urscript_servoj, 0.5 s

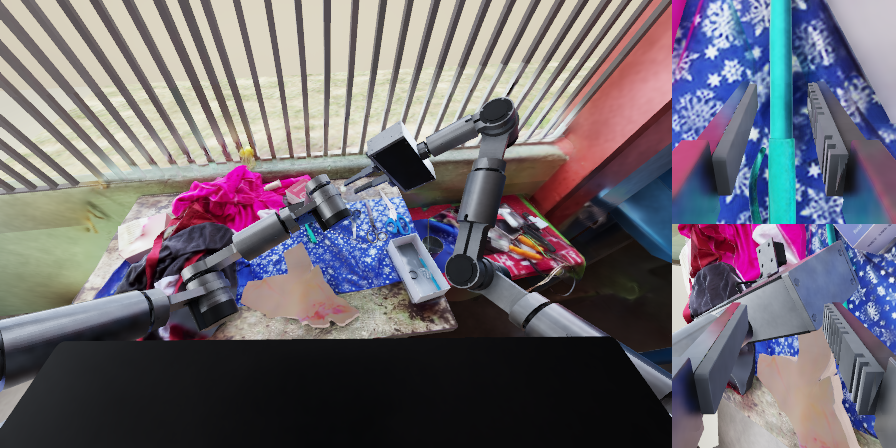R joints 156 -109 -64 -69 20 118 11, 573 -46 226, 13 75 -64, 12 -66 -74, 34. L joints -129 -116 146 -63 6 102 -80, 613 93 29, 40 19 -90, 40 -92 -1, 23. Torso joints 648. Base. Head 0 52. Camera 145 0 611, 62 0 -78, -1 -100 0
servoj([2.7254, -1.9081, -1.1250, -1.1982, 0.3411, 2.0545, 0.1926]) # right
rq_move(160) # right
servoj([-2.2499, -2.0164, 2.5534, -1.1081, 0.1131, 1.7825, -1.4034]) # left
rq_move(191) # left
set_torso([0.648])
set_base([0.000, 0.000, 0.0000])
set_head([0.0000, 0.9005])

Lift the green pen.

rq_move(161) # right
servoj([-2.2292, -2.0265, 2.5319, -1.1057, 0.1525, 1.7734, -1.3897]) # left
rq_move(194) # left
set_base([0.000, 0.000, -0.0005])
set_head([-0.0001, 0.8992])
